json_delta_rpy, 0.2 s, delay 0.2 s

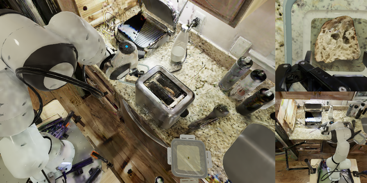R 551 84 31, 17 13 -98, 54 -84 -2, 88. Camera 196 -345 872, 32 35 -88, 73 -68 0

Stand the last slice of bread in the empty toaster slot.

{"arm": {"position": {"x": 0.1, "y": -1.0, "z": -4.7}}}
